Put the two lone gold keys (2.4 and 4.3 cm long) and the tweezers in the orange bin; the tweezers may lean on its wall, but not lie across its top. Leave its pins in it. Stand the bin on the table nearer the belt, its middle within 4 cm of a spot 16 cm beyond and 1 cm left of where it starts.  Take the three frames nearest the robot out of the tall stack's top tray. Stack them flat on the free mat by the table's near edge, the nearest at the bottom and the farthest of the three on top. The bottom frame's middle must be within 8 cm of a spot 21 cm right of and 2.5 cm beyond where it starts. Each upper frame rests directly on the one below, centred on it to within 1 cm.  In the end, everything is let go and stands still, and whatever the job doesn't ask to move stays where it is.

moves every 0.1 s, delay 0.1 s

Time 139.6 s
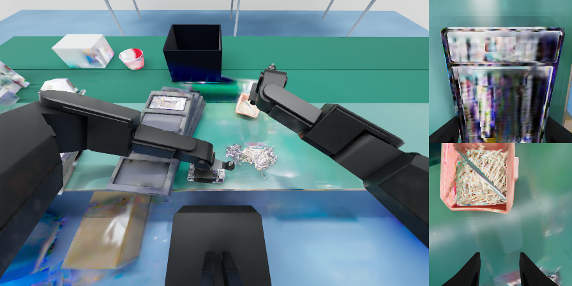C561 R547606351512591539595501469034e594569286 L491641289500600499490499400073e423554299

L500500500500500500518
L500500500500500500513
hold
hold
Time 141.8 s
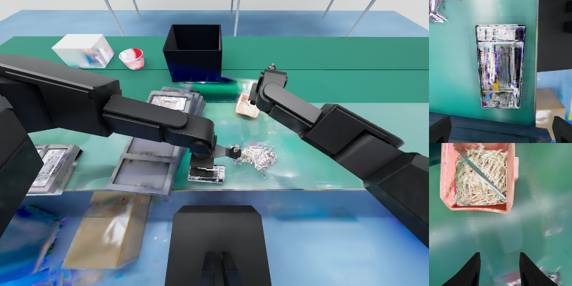C561 R547606351512591539595501469034e594569286 L492614289500600499490499401089e419538302

hold
hold
hold
hold
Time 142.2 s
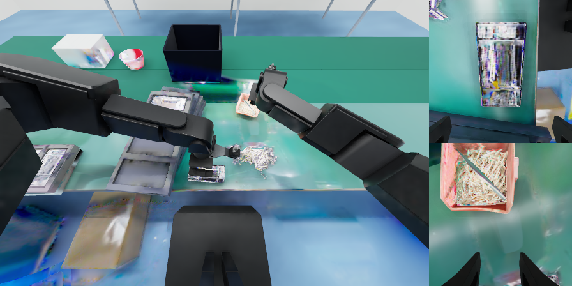C561 R547606351512591539595501469034e594569286 L491614289500600499490499401089e418538302

hold
hold
hold
hold
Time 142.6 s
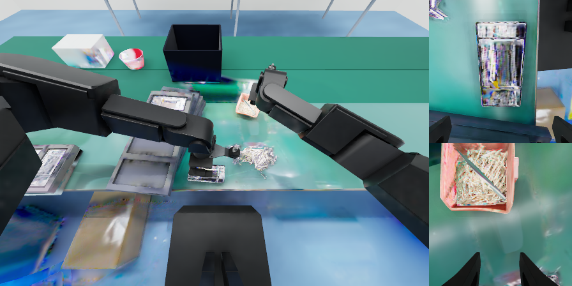C561 R547606351512591539595501469034e594569286 L491614289500600499490499401089e418538302

hold
hold
hold
hold
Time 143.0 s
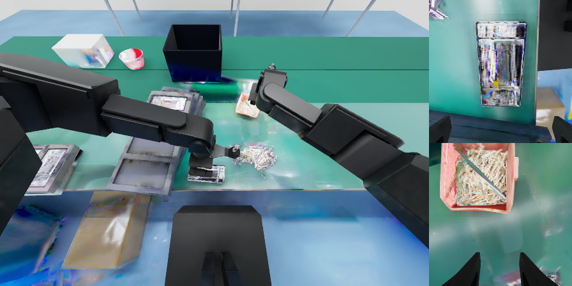C561 R547606351512591539595501469034e594569286 L491614289500600499490499401089e418538302

hold
hold
hold
hold
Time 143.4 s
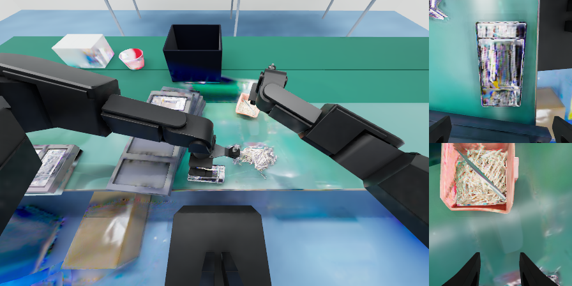C561 R547606351512591539595501469034e594569286 L491614289500600499490499401089e418538302

done
